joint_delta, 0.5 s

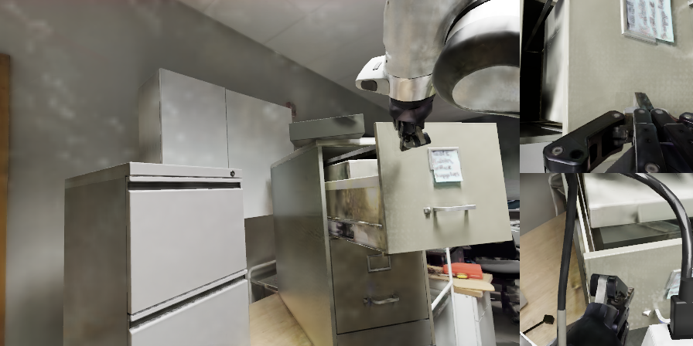R joints 34 -49 6 -109 -65 63 -36, 240 -100 682, 36 -79 -49, -43 33 -84, 0. Camera 56 522 591, 73 -68 8, -68 -73 -5

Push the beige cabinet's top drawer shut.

R500488496472480514487500
